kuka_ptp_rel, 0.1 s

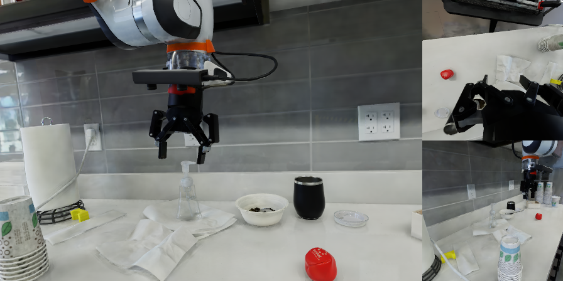R joints 0 -13 -5 -139 4 118 -11, 419 -14 230, -13 11 -99, -6 99 11, 84. Camera -14 -311 328, 88 45 -11, 45 -89 -7

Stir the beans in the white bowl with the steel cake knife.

PTP_REL {A1 -0.53, A2 2.30, A3 -0.86, A4 2.06, A5 -0.02, A6 1.84, A7 -3.12}
